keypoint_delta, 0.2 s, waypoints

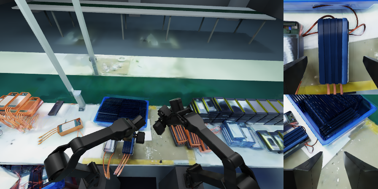R 121 631 374, -51 76 40, 67 6 74, 30. L -54 716 297, 1 97 24, 99 2 -11, 85. Camera 815, 3 73 68, 100 -3 0

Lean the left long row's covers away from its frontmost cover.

R495501501474498468525503529 L495499500504500499495500499
